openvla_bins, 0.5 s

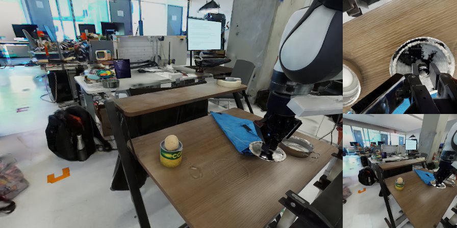R 283 94 507, -3 91 42, -97 7 -22, 17. Camera 355, 3 -91 -42

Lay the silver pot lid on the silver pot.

181 118 149 126 122 124 1
